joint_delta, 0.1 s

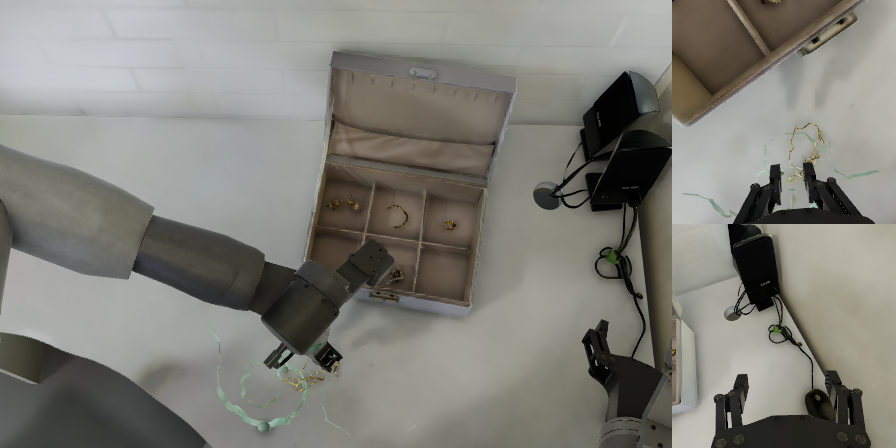R joints -8 20 -2 -124 29 60 -12, 467 -223 213, 80 11 -59, 14 -99 0, 72. L joints -65 36 100 -105 -144 24 70, 301 98 50, 1 0 -100, -18 -98 0, 22. Camera 156 -27 1119, 27 16 -95, 51 -86 0

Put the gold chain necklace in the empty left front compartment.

L513491508520518502483501
